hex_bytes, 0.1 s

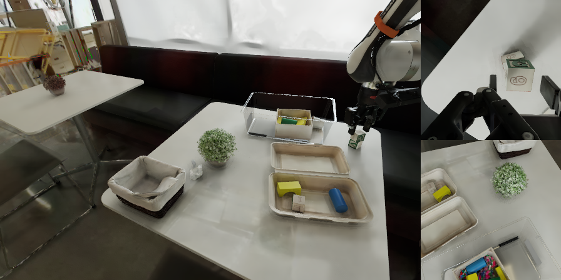R 482 458 676, -1 100 4, -98 0 -21, 55. Camera 523, -4 56 83, 100 8 0

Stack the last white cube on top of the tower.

8798C975F8028068615DD
